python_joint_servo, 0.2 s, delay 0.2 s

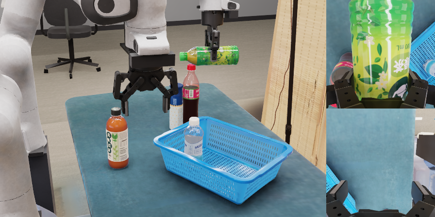R joints 0 -40 -1 -153 0 112 44, 328 -249 302, -1 2 -100, -100 -1 1, 85. L joints 3 21 -5 -91 -9 109 -34, 654 203 287, -4 -18 -98, -15 -97 18, 60. Camera 153 -1136 684, 22 90 -38, 97 -24 0
right.servo_j([0.001, -0.701, -0.009, -2.679, 0.009, 1.962, 0.775])
right.gripper.move(0.085)
left.servo_j([0.060, 0.359, -0.088, -1.586, -0.153, 1.908, -0.601])
left.gripper.move(0.060)

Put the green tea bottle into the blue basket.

left.servo_j([-0.025, 0.340, -0.112, -1.631, -0.112, 1.958, -0.716])
left.gripper.move(0.021)
